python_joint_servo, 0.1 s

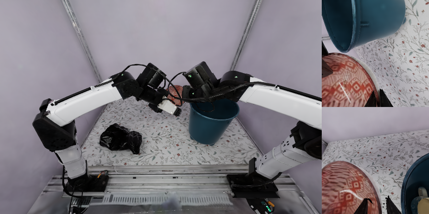R joints 59 87 94 -50 34 43, 284 -106 343, 80 23 -55, 12 -97 -23, 26. L joints -60 105 114 -55 -5 82, 250 -21 312, 43 -56 -71, -45 55 -71, 5. Camera -168 1 650, 76 3 -64, 1 -100 -4
right.servo_j([1.025, 1.514, 1.648, -0.868, 0.595, 0.747])
right.gripper.move(0.026)
left.servo_j([-1.055, 1.835, 1.991, -0.955, -0.090, 1.436])
left.gripper.move(0.005)

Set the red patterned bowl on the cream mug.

right.servo_j([1.026, 1.517, 1.648, -0.871, 0.599, 0.745])
right.gripper.move(0.000)
left.servo_j([-1.055, 1.835, 1.991, -0.957, -0.094, 1.434])
left.gripper.move(0.000)
